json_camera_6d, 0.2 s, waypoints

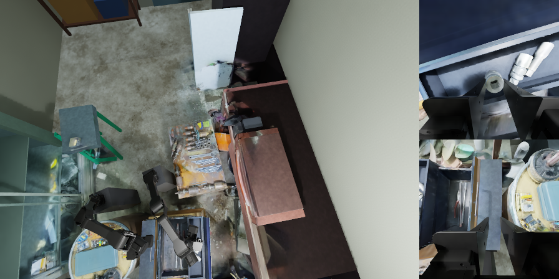R -409 621 1032, 2 67 74, -100 7 -5, 20. L -107 656 1152, 20 32 93, -23 93 -27, 26. Camera 1458, 0 -31 -95
{"right": {"position": [-0.409, 0.621, 1.032], "rotation": [0.086, 0.739, -0.668, -0.996, 0.075, -0.045], "gripper": 0.020}, "left": {"position": [-0.107, 0.656, 1.152], "rotation": [0.953, 0.156, -0.259, -0.227, 0.935, -0.273], "gripper": 0.026}}

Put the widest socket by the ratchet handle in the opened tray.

{"right": {"position": [-0.409, 0.621, 1.032], "rotation": [0.086, 0.739, -0.668, -0.996, 0.075, -0.045], "gripper": 0.020}, "left": {"position": [-0.107, 0.658, 1.157], "rotation": [0.953, 0.153, -0.263, -0.227, 0.933, -0.280], "gripper": 0.000}}
